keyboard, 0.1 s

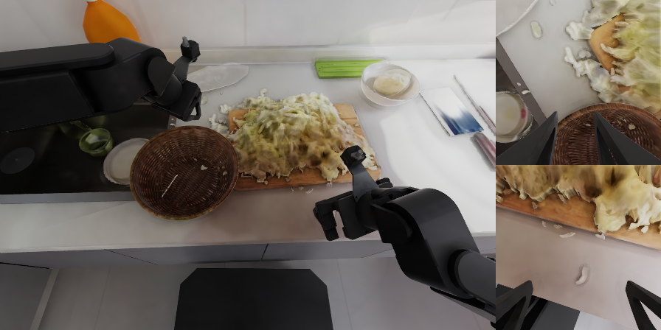R 184 421 149, -15 90 41, 94 0 34, 99. L -130 369 348, 19 93 31, 88 -2 -47, 39. Base. Camera 483, 0 87 50, 100 0 0

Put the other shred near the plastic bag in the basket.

L> f1 w16 q4 z2 B 0 0 0.1
